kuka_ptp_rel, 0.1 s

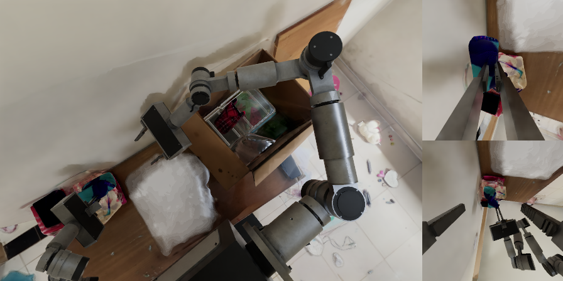R joints 7 61 -14 -89 123 38 134, 421 -61 391, 11 73 -68, -99 5 -11, 91. L joints -119 -86 143 -128 -14 122 34, 417 212 279, 37 -12 -92, -92 9 -38, 9. Camera 208 -180 1114, 14 -10 -98, -62 -79 0

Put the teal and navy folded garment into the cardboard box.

R: PTP_REL {A1 -0.20, A2 0.42, A3 -0.07, A4 0.26, A5 -0.16, A6 -0.26, A7 0.11}
R: GRIP(92.0)
L: PTP_REL {A1 -2.33, A2 -0.75, A3 -2.90, A4 -0.02, A5 -2.59, A6 0.58, A7 0.44}
L: GRIP(0.0)
